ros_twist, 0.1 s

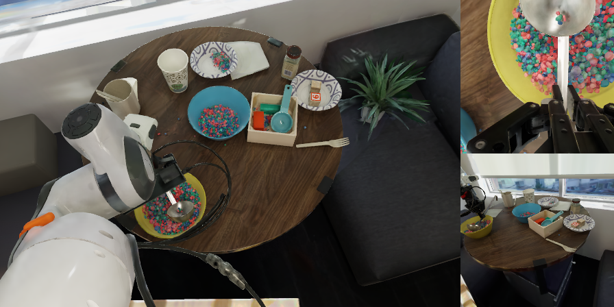R 366 61 80, 10 -18 -98, -45 87 -20, 12. Camera 51 -113 861, 45 1 -89, 1 -100 0

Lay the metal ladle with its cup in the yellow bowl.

twist: {linear: {x: 0.000, y: 0.000, z: -0.028}, angular: {x: 0.00, y: 0.00, z: 0.00}}
gripper: {position: 0.000}
